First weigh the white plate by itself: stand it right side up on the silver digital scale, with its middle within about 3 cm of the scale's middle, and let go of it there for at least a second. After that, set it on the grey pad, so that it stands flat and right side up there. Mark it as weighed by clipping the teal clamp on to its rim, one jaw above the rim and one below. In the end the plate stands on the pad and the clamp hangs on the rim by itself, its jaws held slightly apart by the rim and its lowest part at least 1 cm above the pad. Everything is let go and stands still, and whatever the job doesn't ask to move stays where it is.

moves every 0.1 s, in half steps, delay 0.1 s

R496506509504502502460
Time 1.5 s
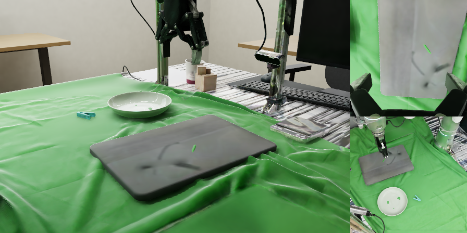C520 R502540437501600500438500578093e421390364

R491512519506502503460
R481530539512506509460
R469544558519508512460
R462558573523510516476
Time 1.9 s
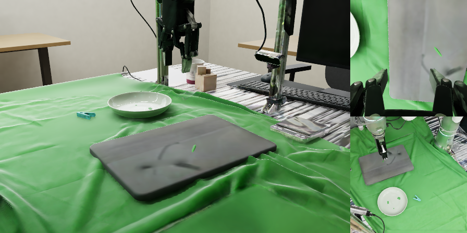C520 R499543443497600508441491580055e423391366

R453564583527512519480
R452570584525512520500
R453570586525512520500
R458572578525512520500
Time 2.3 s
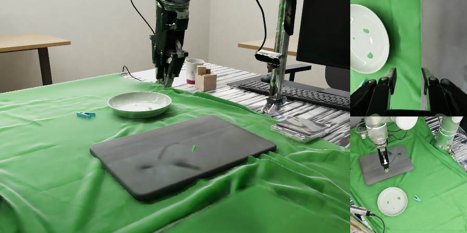C520 R491555460486595529451468581032e432394373

R463574568524512518500
R474570547521510516500
R480566533517508513500
R492546521510506508500
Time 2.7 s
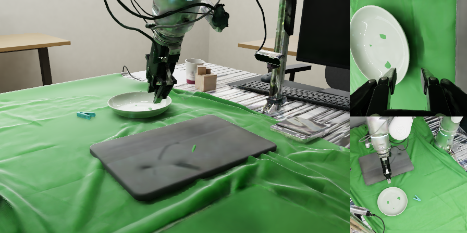C520 R485569472479587545461450577032e446401380

R494530513506504506500
R497510511
R500502504
R502498503
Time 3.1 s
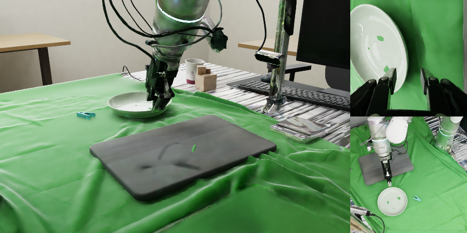C520 R483574473477584549464446576032e452405382

R502498503
R502498503
R502498503
hold
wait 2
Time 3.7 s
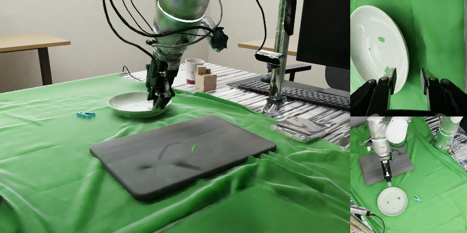C520 R484574474477584549464446576032e453405382

hold
R499504503
R499508505
R493516511
R488524516
R485528518
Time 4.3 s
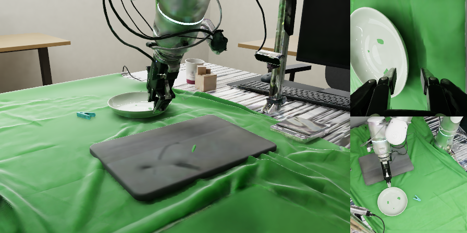C520 R484576475478584550465446576032e454406383

R487530517
R490522515
R492516510
R495506507
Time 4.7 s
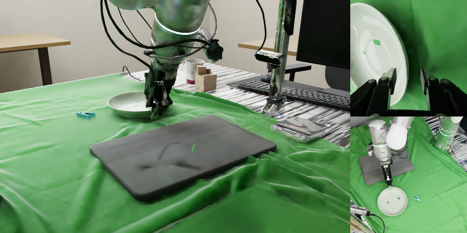C520 R482581478477584549465446576032e457409386

R498502504
hold
hold
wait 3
R499500498500500500468
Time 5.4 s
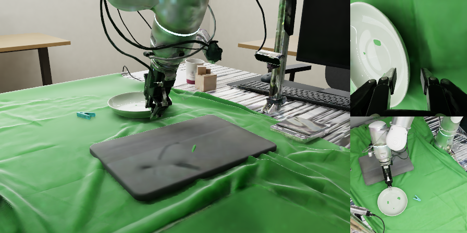C520 R482581478477584549464445576032e457410387

R499500498500500500468
R499500498500500500470
R500500500500500500488
hold
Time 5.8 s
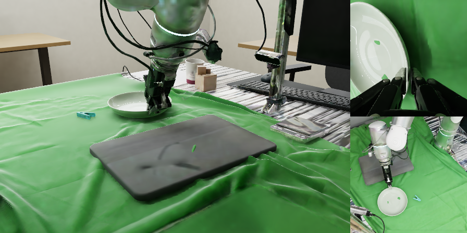C520 R482581478477584549464445576004e457410387

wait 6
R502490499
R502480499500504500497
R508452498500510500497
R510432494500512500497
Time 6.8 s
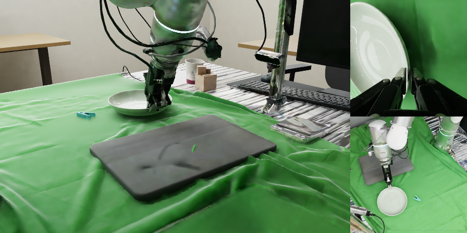C520 R482578478478584550467445577004e455408386

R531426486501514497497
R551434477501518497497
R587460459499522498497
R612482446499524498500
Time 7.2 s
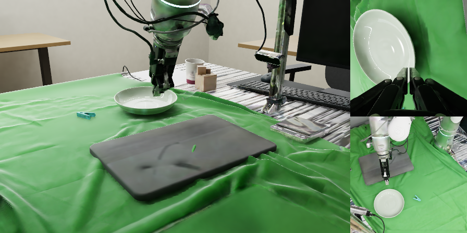C520 R488566476483584552476445580000e448402379

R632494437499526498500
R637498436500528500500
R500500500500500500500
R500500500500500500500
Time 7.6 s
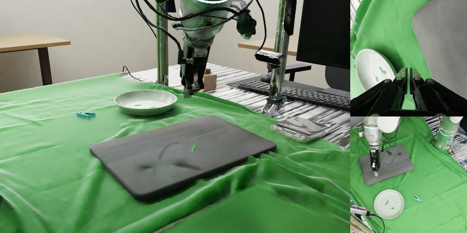C520 R508565466492584554487446583001e449402376

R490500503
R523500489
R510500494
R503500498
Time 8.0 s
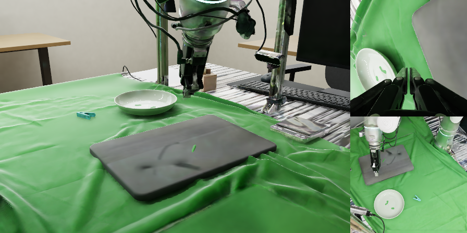C520 R507565467491584554487445583001e449402376

hold
R493500504500498500532
R483498510500494500532
R452494525500486500530
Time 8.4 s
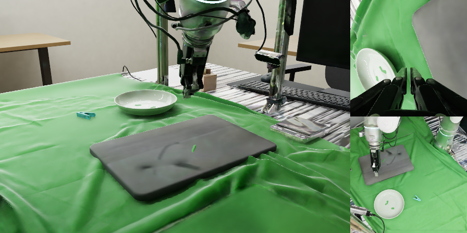C520 R507565467491584554487445583009e449402376

R427492538500478500516
R415506545500474500500
R421520544500472500500
R446542534500476500500
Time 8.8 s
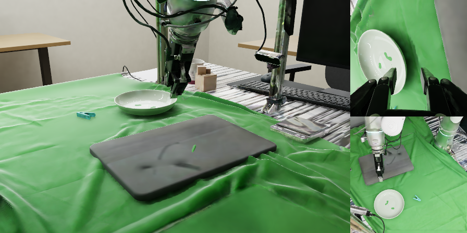C520 R495564474484584552475446580032e448402378

R469554527500482500500
R487544517500490500500
R492530514501492502500
R496512509
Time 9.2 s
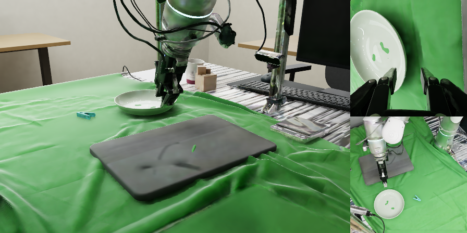C520 R489573478478584550466446577032e454406383

R499504505
hold
hold
hold
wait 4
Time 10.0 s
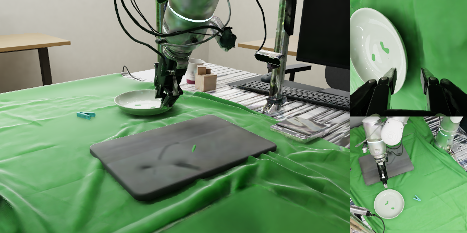C520 R489574479477584550465445576032e455407384

R499502503
R498504504
R494510510
R488514516497498499500
R483520519
R486524520
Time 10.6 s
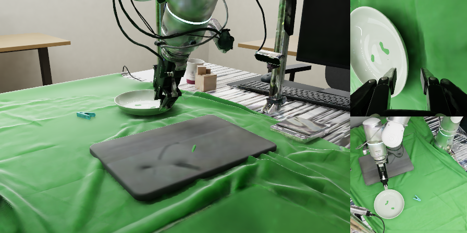C520 R488576481477584549464446576032e456409386

R490528515
R490526515
R493518511
R493510508
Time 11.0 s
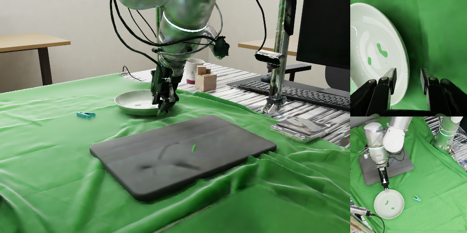C520 R486581483477584549464446576032e458411390

R499504505
R498502504
hold
hold
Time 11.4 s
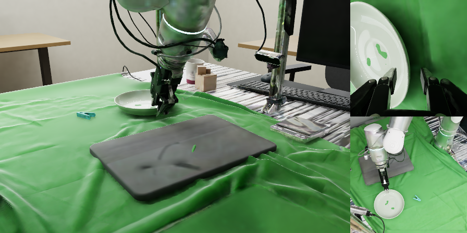C520 R486582484477584549464446576032e459412391

hold
R498500501500500500468
R498500501500500500468
R500500500500500500470
R500500500500500500488
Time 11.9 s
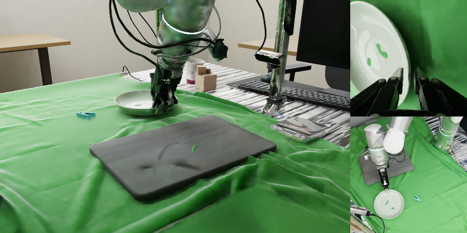C520 R486582484477584549464446576008e458412391

hold
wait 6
R502490499500502500497
R503480498500504500497
R507452496500508500497
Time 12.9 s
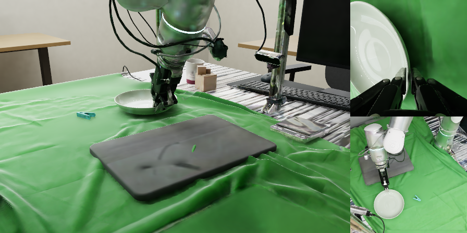C520 R486581484477584549465446576004e457411390

R509432492500512500497
R529426483502516499497
R543430475501518497497
R579458454499522498497
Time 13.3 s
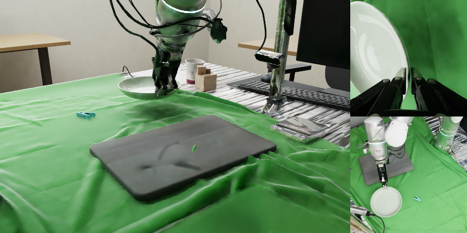C520 R489569483481584551473446579004e451405385

R604478440499524498497
R626496426500528500497
R632496428500528500497
R633498430499528498497
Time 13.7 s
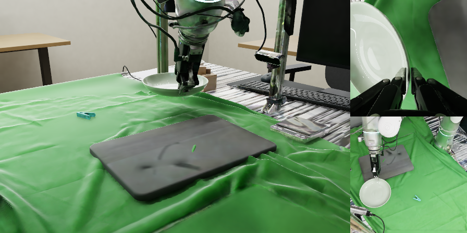C520 R507565473490584553485446583004e450403379

R632498432501526497497
R631500431500526500497
R632500428500528500497
R634498429499526498497
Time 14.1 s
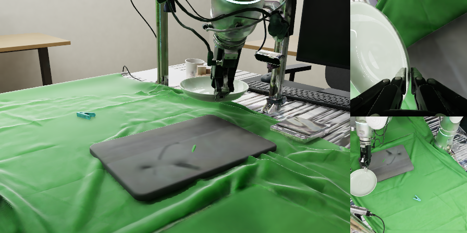C520 R531565460499584554500446584004e456406377

R632498428499526498497
R632500428499526498497
R627502428499526498497
R613510436501524497497
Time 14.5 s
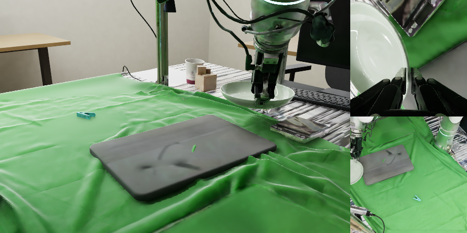C520 R554565447509584553515446583004e462410375

R599518444501522497497
R574532457500518500497
R555540468500514500497
R535532480500510500497
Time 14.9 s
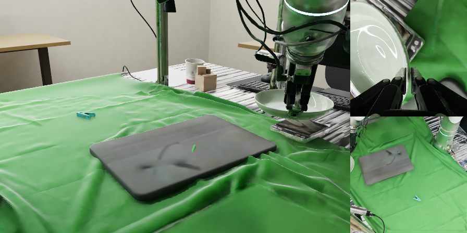C520 R571569439517584552525446580004e469415376

R520522486
R514508492
R510502494
R506498494
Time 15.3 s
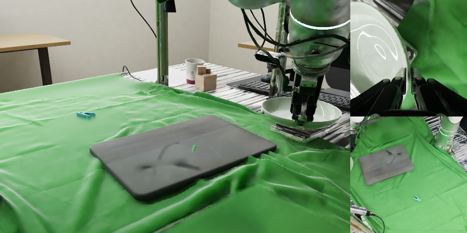C520 R574573437518584551528446579004e472419376

R504498495
R504498495
R504498495
R504498495
R502498496
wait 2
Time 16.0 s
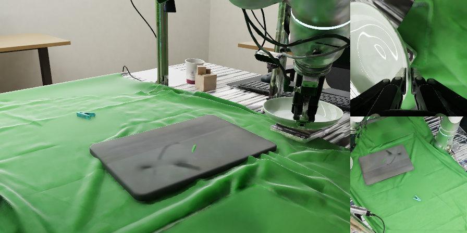C520 R574573436518584551528446579004e472419376

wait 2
R500504500
R500506500
R500508500
R500508500
R501508502
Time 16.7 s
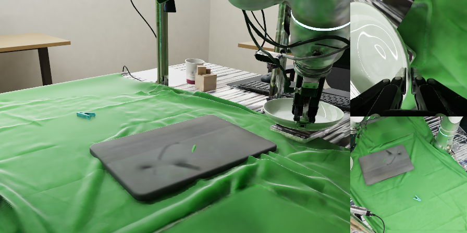C520 R575574436518584551528446579004e472419376

R499508503
R498508504
R498508504
R499508505
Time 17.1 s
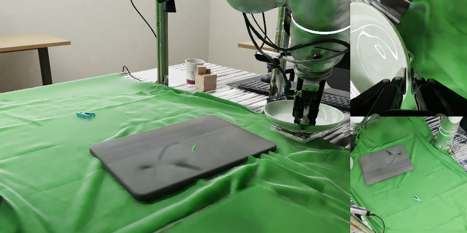C520 R575575435519584551528446579004e473420376

R499508505
R499506505
R497506506
R499506505
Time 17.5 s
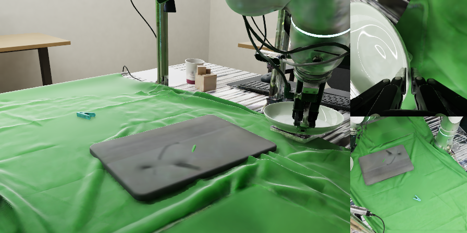C520 R575576435519584551528446579004e474420376

R497508506
R499508505
R497508506
R496508505
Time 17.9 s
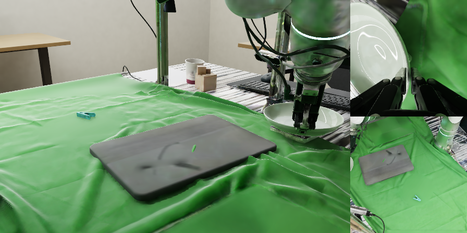C520 R575577436519584551528446579004e474421376

R500500500
hold
hold
hold
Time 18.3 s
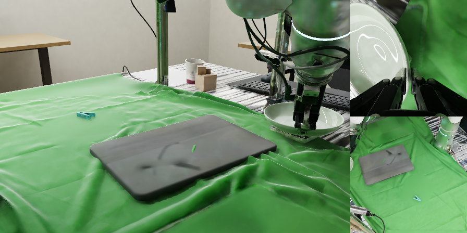C520 R575577435519584551528446579004e475421376

hold
R499502503500500500527
R499502503500500500527
R499500503500500500526
R498500501500500500512
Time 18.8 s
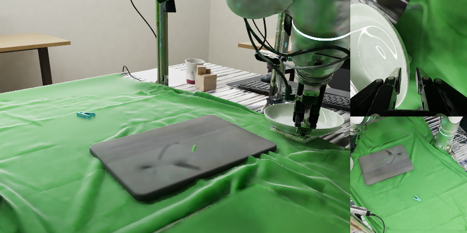C520 R575577435519584551528446579025e475421376

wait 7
R499496498
R499490494
R497480488
R495472480
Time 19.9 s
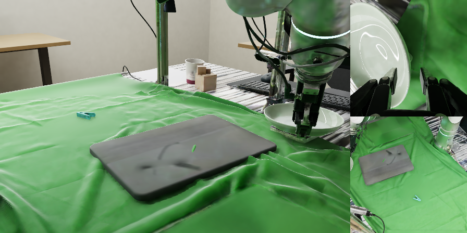C520 R575576435519584551528446579031e474420376

R497476479
R499484482
R497494488
R499500491
